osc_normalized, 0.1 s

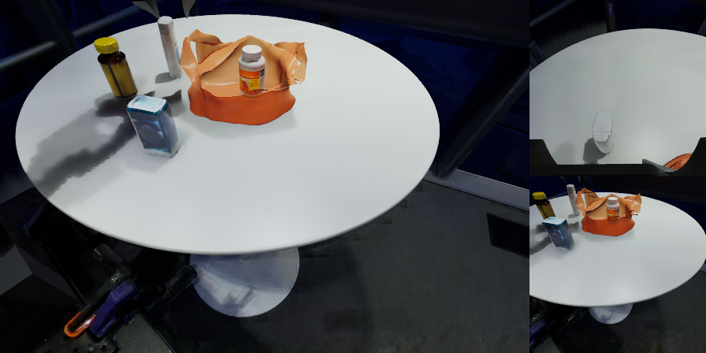R 463 133 148, 54 60 -59, 75 -66 1, 49. Camera 149 -347 312, 53 40 -75, 64 -77 3

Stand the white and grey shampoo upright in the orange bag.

[-0.021, 0.015, -0.021, -0.004, 0.024, 0.007, -0.35]
